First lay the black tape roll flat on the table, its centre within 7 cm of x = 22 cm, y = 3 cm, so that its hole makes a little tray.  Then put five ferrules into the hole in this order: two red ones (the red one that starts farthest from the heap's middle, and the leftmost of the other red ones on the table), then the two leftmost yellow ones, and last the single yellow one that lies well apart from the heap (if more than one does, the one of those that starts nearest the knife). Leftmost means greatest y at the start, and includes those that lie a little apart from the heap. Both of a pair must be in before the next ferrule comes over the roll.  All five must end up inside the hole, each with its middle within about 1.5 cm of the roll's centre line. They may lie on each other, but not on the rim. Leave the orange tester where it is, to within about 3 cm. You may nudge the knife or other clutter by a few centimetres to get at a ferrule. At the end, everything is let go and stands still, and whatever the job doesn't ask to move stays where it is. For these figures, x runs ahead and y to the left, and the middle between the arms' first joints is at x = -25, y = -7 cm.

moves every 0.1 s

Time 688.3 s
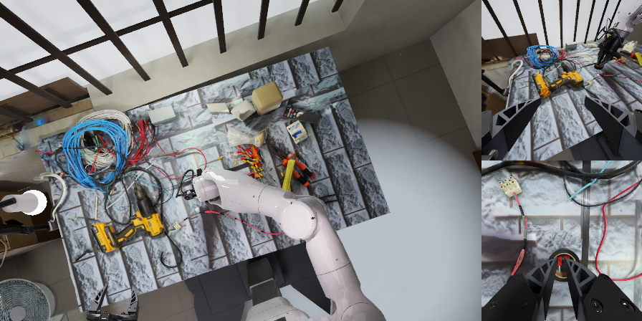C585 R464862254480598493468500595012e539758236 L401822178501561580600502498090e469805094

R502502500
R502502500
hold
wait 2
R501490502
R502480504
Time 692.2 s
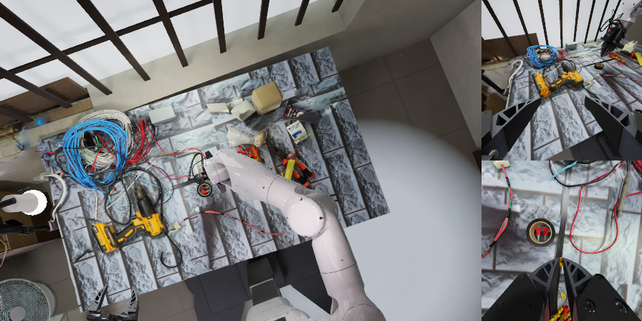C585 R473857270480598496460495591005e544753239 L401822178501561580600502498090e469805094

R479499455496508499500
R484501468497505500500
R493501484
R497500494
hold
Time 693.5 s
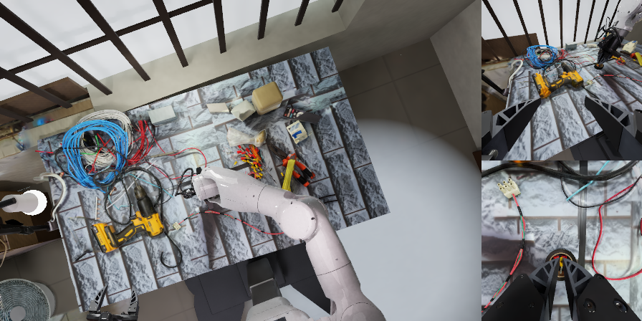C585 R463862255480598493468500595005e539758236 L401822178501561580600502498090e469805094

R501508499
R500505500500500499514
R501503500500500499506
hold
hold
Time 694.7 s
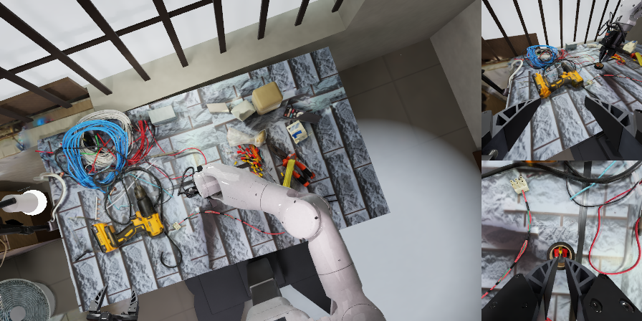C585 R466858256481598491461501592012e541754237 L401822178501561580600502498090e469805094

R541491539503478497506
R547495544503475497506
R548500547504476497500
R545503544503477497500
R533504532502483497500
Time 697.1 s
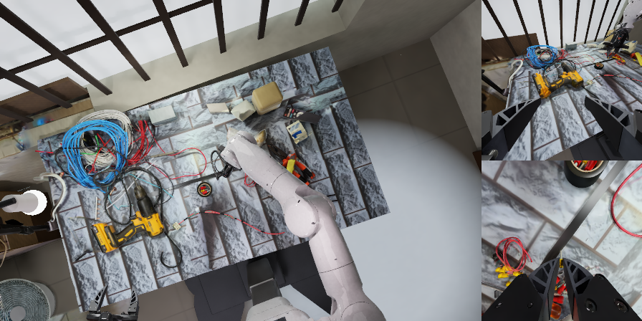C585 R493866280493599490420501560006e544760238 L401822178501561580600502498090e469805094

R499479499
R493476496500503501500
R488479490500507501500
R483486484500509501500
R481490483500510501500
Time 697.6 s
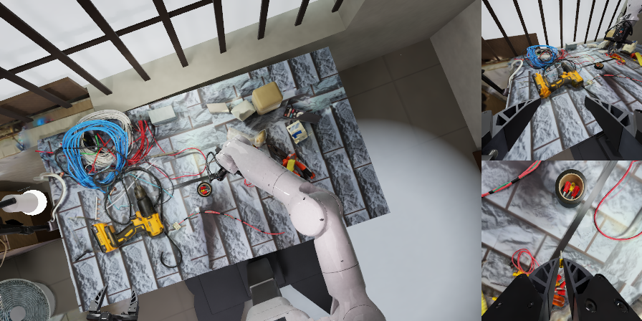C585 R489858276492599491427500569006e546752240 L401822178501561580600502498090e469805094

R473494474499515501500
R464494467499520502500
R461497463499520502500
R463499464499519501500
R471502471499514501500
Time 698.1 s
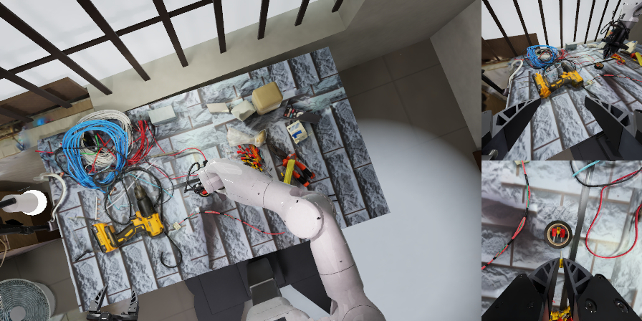C585 R473857261489599494456500590006e542751238 L401822178501561580600502498090e469805094

R479503478499509501500
R490501490500505501500
R495500495
hold
hold
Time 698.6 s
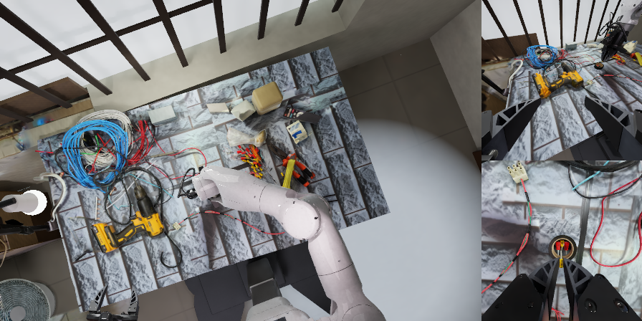C585 R469857257487599495461500592006e540753237 L401822178501561580600502498090e469805094

hold
R494506500
R489512500
R490513499
R495512500
R499509501
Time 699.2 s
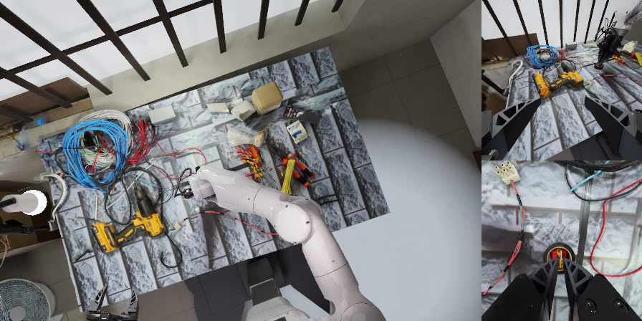C585 R466862257487599495462500592006e536758235 L401822178501561580600502498090e469805094

R500507500
R500504500500499500505
R501502500500499500505
R501501500
hold
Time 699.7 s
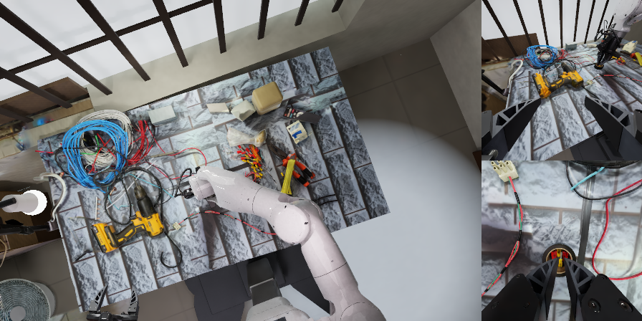C585 R465863257487599495461500592010e536758234 L401822178501561580600502498090e469805094

hold
hold
hold
R503490500
R506479501500501499500
R521476507501510496500
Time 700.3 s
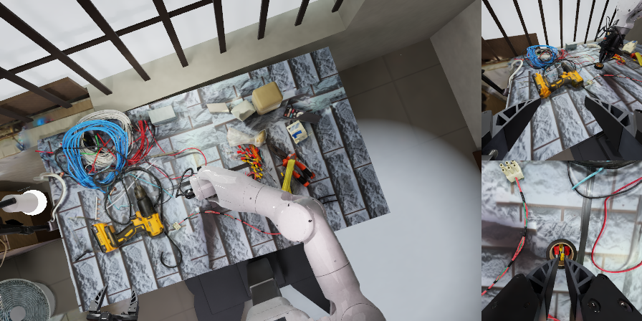C585 R469859257489599495464500593010e539755236 L401822178501561580600502498090e469805094

R536481509503517492500
R552487510503521489506
R558489510503524487506
R562493511503526487500e516473506
R562495511504526487500e501459500
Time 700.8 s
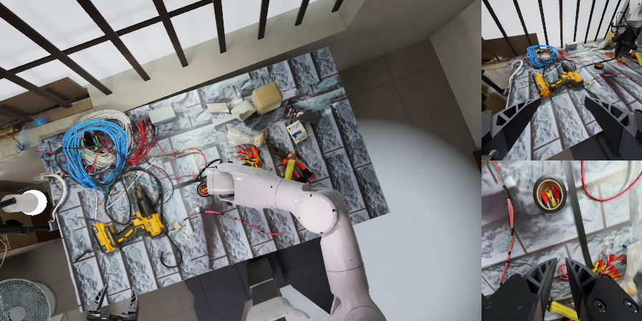C585 R492855260507600499500501600015e550749241 L401822178501561580600502498090e469805094

R572498517506528484500e495461497
R578500518506529482500e496471496
R574502517505527483500
R565504515505524485500
R545504510503517490500e492497497
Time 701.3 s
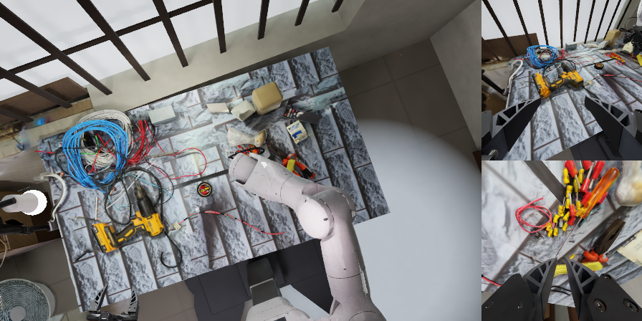C585 R526856266533594497545487588015e549738240 L401822178501561580600502498090e469805094

R531502509503511493500e488497496
R514500507502505496500
R505499505
hold
hold
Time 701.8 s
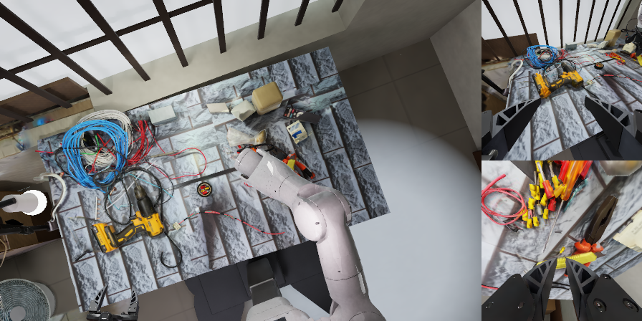C585 R534857268538592496552482583015e547738239 L401822178501561580600502498090e469805094

hold
R503510502
R507520503
R507521502
R505516502e486509496
R501511502e482504494
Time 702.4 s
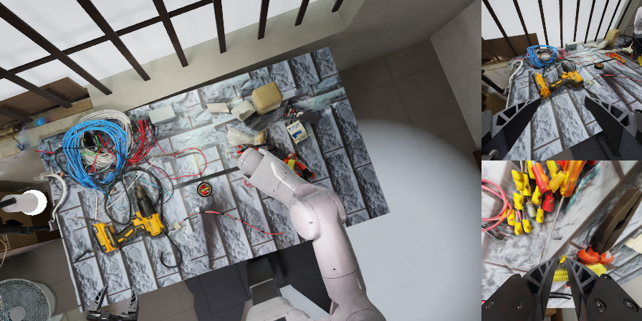C585 R536865269538592495553483583015e545743239 L401822178501561580600502498090e469805094

R502507503
R501505501501500500490
R500503500500500500490
Re490499496
Re491498496
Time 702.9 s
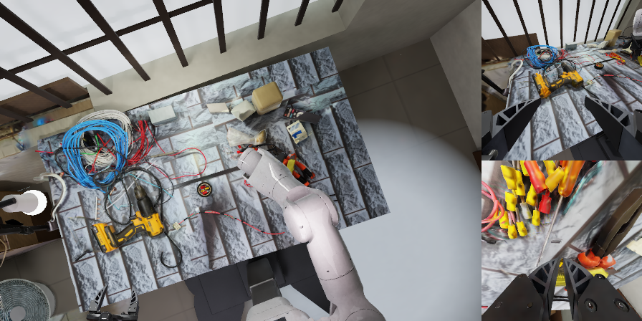C585 R536866270539592495552482583006e541744238 L401822178501561580600502498090e469805094

hold
hold
hold
R494497500
R487494501
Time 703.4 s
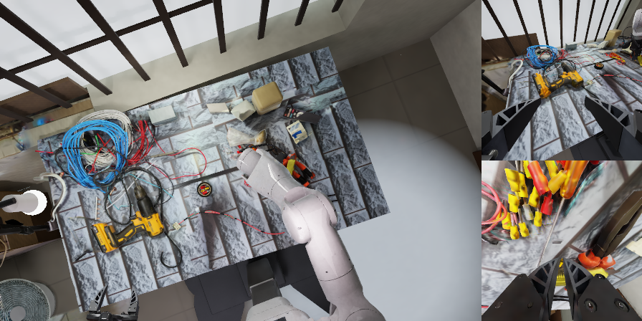C585 R535866270539592495552482583006e539743237 L401822178501561580600502498090e469805094

R480484503500497502500
R476475504500495503500e484479490
R470471502500490504500e481473486
R469472500500485505500
R457482490499482506500
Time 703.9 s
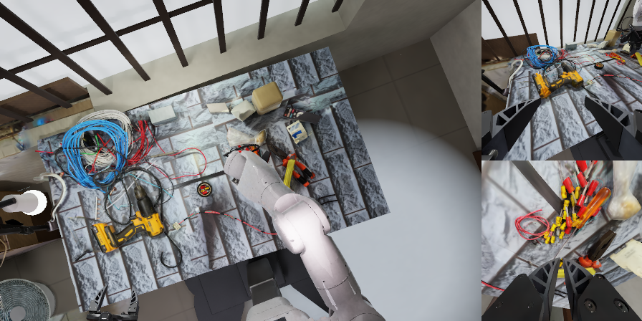C585 R521855269533595501538486592006e533735233 L401822178501561580600502498090e469805094

R445491485498481508500
R437497479497479509500
R437497482498478508500e480500485
R435498484499478509506
R435501484498478509500
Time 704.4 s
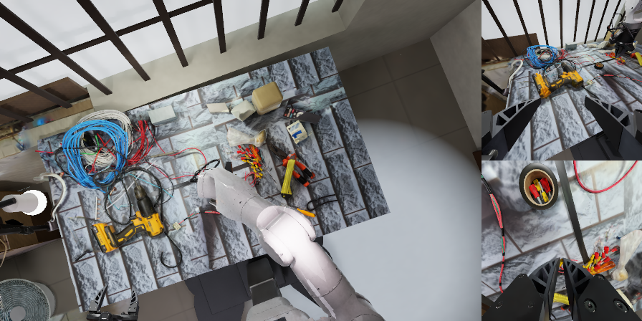C585 R490854260516599506501494600006e524735226 L401822178501561580600502498090e469805094

R439503485498479508500
R441503487499480508500e488522493
R456502491499485506500e494520498
R468502492498491505500
R484501497499496502500
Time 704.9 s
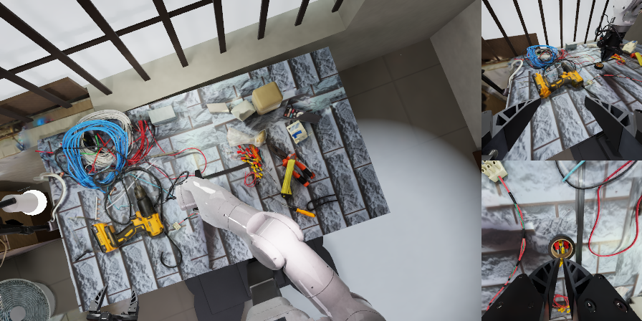C585 R467856255504600506475495597006e519742223 L401822178501561580600502498090e469805094

R495500499
R500499502
R501499501
R501499501
hold
R500499501
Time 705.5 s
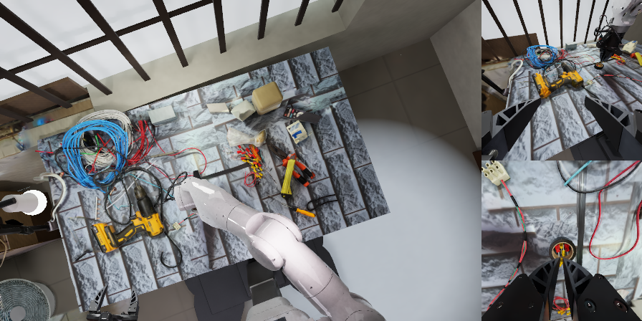C585 R467856255504600506474495597006e518744222 L401822178501561580600502498090e469805094

hold
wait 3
R495508501501493499500
R489516501501486498500
R492518498500490499500
R496514499500495500500e502520501
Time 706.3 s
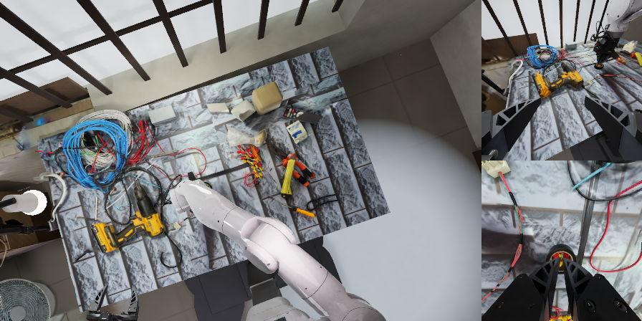C585 R464860256505600508461494592005e516750220 L401822178501561580600502498090e469805094

R499510501e505515504
R498509496
R499505498499501500514
R500503499500501500505
R500502499
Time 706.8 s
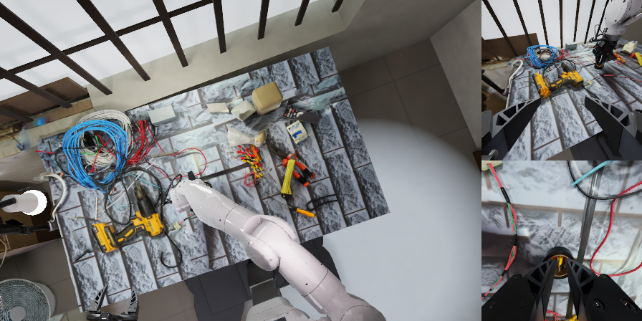C585 R464863256504600508461494592013e517754220 L401822178501561580600502498090e469805094

R501502498e504503504
Re504503504
R499502497
R500501498
hold
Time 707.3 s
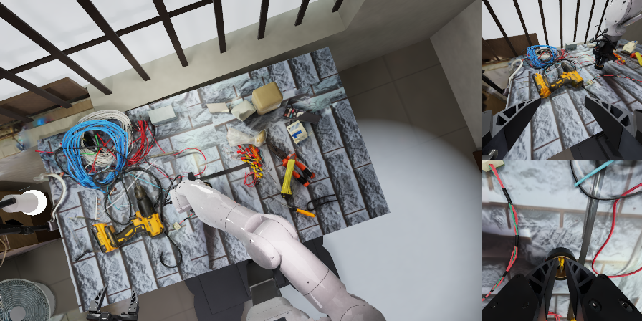C585 R463863255504600507461495592011e518754221 L401822178501561580600502498090e469805094

hold
hold
hold
R501488501
R502477501
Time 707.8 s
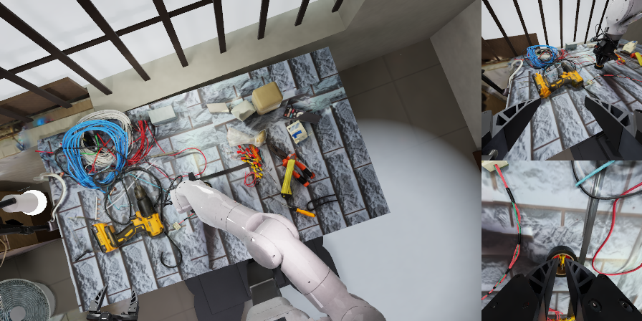C585 R464861255505600508461495592011e519751223 L401822178501561580600502498090e469805094

R508465506499501504529
R516460508497502508529
R518466508497502507517e537466526
R513476505497502505500e530480518
R505489498497501503500
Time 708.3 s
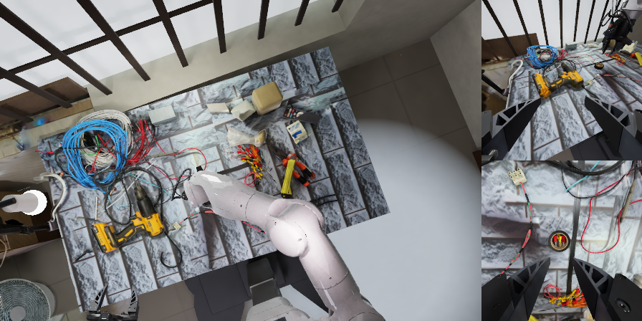C585 R470846258495600504464495593039e531736232 L401822178501561580600502498090e469805094

R501495500
hold
hold
hold
hold
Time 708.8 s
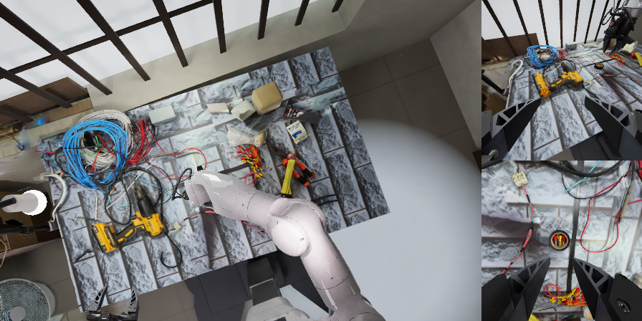C585 R470845258495600503464495593039e532735232 L401822178501561580600502498090e469805094

hold
hold
hold
hold
hold
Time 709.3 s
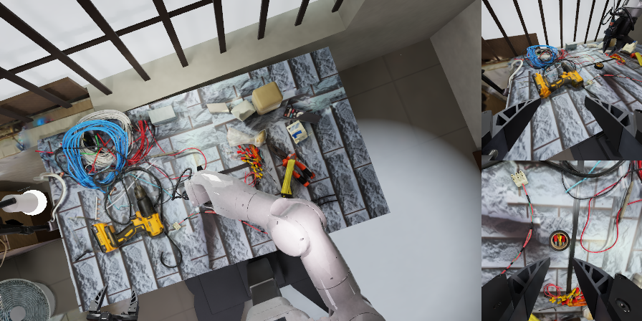C585 R470845258495600503464495593039e532735232 L401822178501561580600502498090e469805094

hold
hold
hold
hold
hold
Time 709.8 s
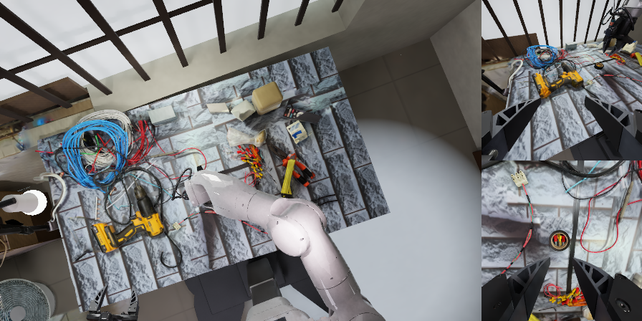C585 R470845258495600503464495593039e532735232 L401822178501561580600502498090e469805094

done
